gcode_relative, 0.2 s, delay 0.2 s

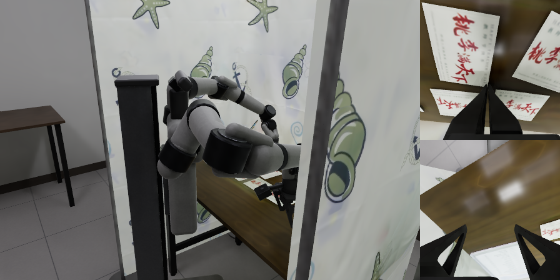R 342 -214 80, -2 -1 -100, 2 100 -1, 89. L 477 293 13, -3 -7 -100, -47 88 -5, 3. Base. Camera -22 -947 616, 15 93 -34, 99 -16 0

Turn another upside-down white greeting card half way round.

T2 G91 G1 X0.6 Y-0.1 Z5.9 A0.1 B0.0 C0.2 S1.9
